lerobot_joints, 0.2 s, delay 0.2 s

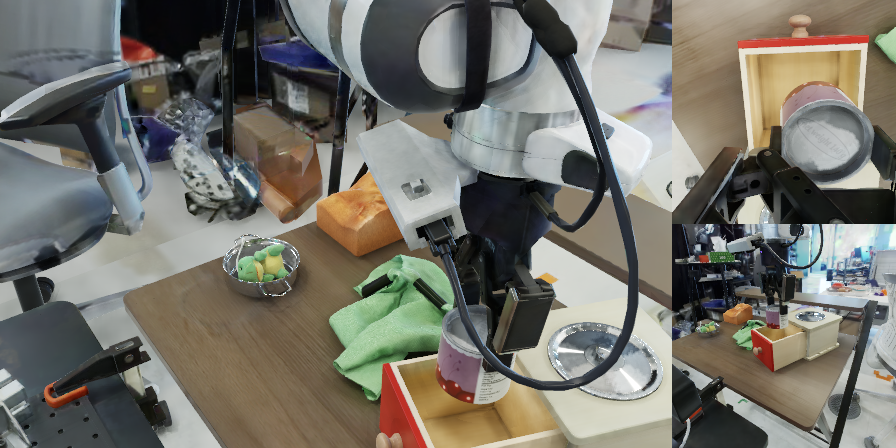R joints -10 21 -2 -118 0 138 10, 572 -130 157, -3 -1 -100, 36 93 -2, 65. Camera 235 -422 546, 46 70 -54, 84 -55 0
{"j1.pos": -10.2, "j2.pos": 20.6, "j3.pos": -2.5, "j4.pos": -117.6, "j5.pos": -0.5, "j6.pos": 137.5, "j7.pos": 9.6, "grip.pos": 73}

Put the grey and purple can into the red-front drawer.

{"j1.pos": -12.8, "j2.pos": 18.3, "j3.pos": -1.0, "j4.pos": -121.0, "j5.pos": -0.6, "j6.pos": 140.1, "j7.pos": 6.0, "grip.pos": 50}
